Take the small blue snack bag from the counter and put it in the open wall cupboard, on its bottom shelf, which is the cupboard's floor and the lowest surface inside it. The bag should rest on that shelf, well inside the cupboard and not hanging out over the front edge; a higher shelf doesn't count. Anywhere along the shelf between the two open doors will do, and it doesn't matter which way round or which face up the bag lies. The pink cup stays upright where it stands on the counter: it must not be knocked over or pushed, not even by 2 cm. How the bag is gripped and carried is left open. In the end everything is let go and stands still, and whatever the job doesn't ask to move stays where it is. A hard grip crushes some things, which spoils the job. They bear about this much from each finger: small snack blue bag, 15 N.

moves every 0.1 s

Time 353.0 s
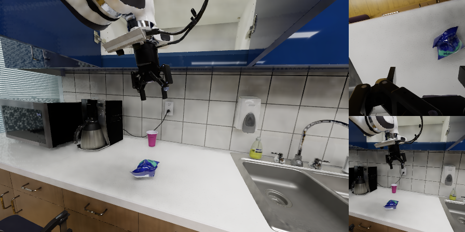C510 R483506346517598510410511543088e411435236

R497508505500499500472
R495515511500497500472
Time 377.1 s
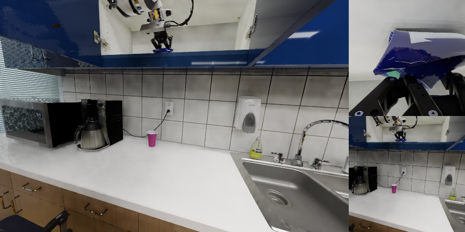C510 R483431444523570567406500533043e432436297

R498480487501500500540
R494469474501500500540
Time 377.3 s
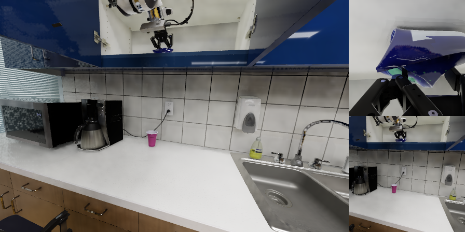C510 R483429443524570567406500533061e432436296

R490461463501499500532
R486456445501499500523
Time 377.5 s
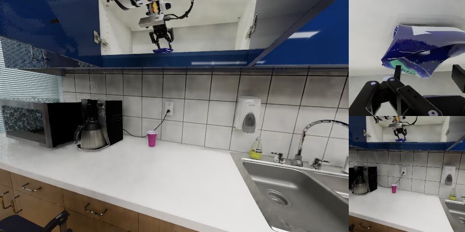C510 R482424439524570568406500534078e431435294

R482456431500499500514
R478464419500499500506
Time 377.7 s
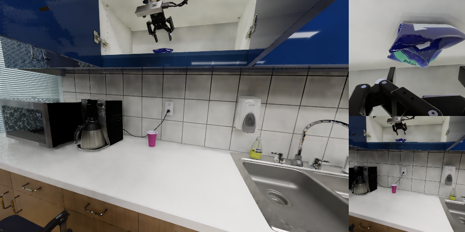C510 R480416430525569568406500534088e429433288

R476475411
R477488415
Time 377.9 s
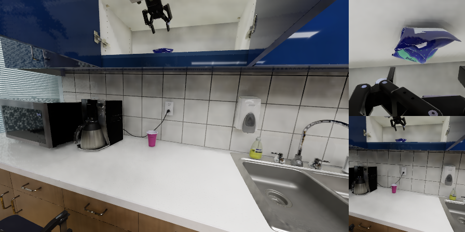C510 R477411419525569568406500535088e426430279

R480498421
R485505438
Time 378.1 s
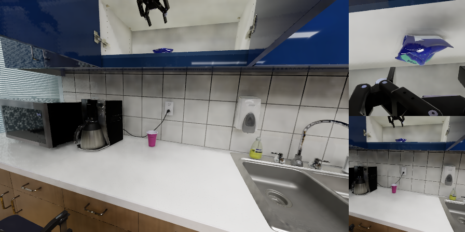C510 R474409409525569568406499535088e423429270

R489509453
R494510471499497500500
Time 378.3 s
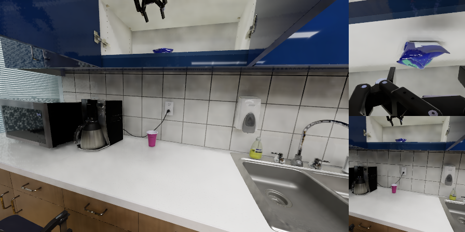C510 R473409403525570567407499535088e421429264

R498509483500497500500
R501507490500497499500
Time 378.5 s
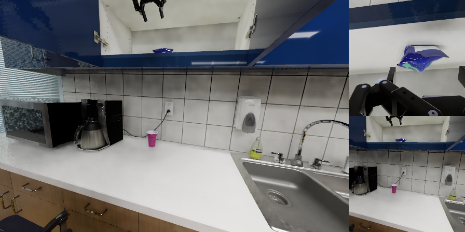C510 R472410401525570567407499535088e420429262

R502504493500497499500
R502501494501497499500
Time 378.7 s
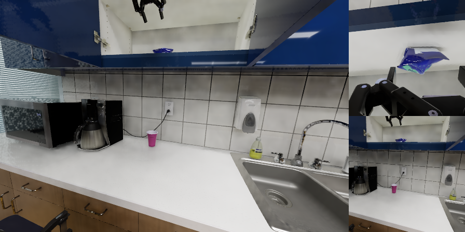C510 R472411400525571566406500535088e420429261

R502500494501497499500
R502499495502497499500
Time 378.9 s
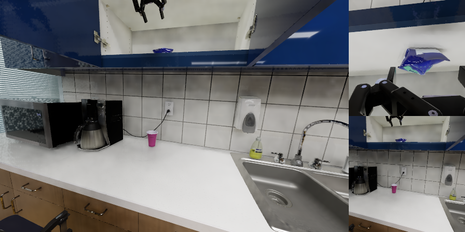C510 R473411399525571566406501535088e419429261

R500498497502498500500
R498498500
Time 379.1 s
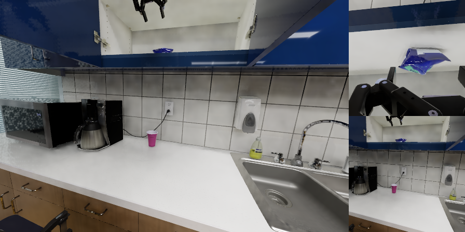C510 R473411398525570567406501534088e419429260

R497499502
R498500504
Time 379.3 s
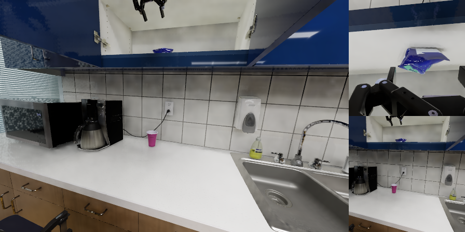C510 R473411398524570568406500533088e419429259

R499500504
R499500503
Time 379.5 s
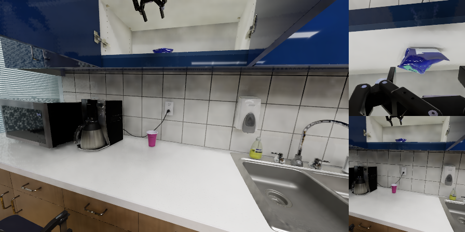C510 R473411399524569568406500533088e419429259

R499499502
R499499502
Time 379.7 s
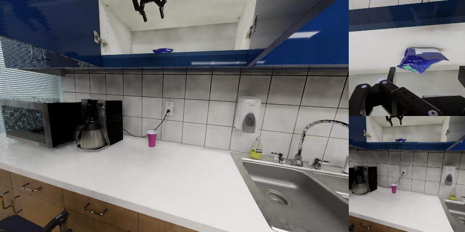C510 R472411399524569568406500533088e419429259

R500499502
hold
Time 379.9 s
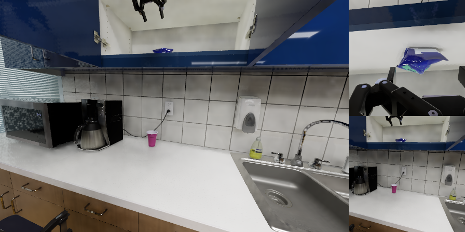C510 R472411399524569568406500533088e419429259

R501499501
R501499501
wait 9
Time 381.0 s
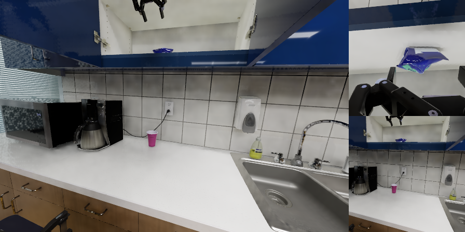C510 R472411399524569568406500533088e419429259

hold
hold
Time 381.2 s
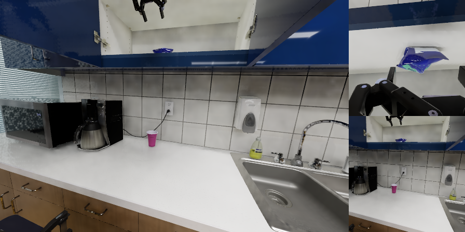C510 R472411399524569568406500533088e419429259

hold
hold
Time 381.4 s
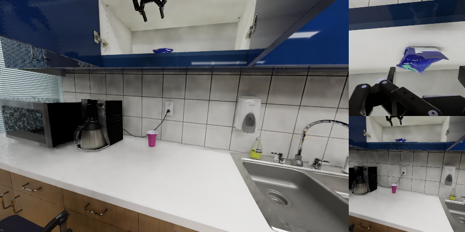C510 R472411399524569568406500533088e419429259

hold
hold
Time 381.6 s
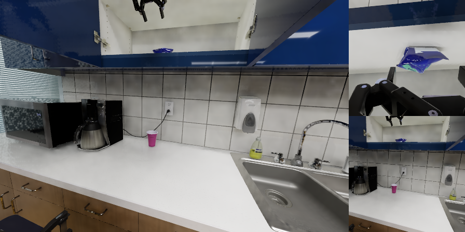C510 R472411399524569568406500533088e419429259

hold
hold
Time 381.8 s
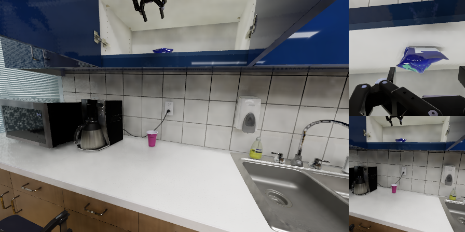C510 R472411399524569568406500533088e419429259

done
